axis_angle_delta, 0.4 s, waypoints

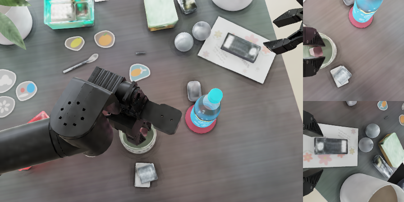R 574 -327 119, 26 43 -87, 85 -52 0, 68. L 333 50 137, -9 -15 -99, -85 52 0, 21. Camera 182 41 967, 27 -2 -96, -9 -100 0

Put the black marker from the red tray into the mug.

right position: 0.0 0.0 0.0
left position: 0.0 0.1 -1.8; rotation: 0.42 -0.27 0.87 0.2; gripper: 0.0
